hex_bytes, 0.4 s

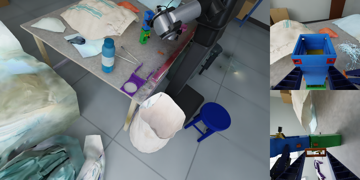R 309 723 1211, -92 28 -29, 24 96 16, 53. L 218 645 1157, -50 25 83, 85 0 52, 51. Camera 868, 14 81 57, 99 -17 0

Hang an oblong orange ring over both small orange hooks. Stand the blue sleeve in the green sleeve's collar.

800800800800800800E227DF7FD80B800800800E6E
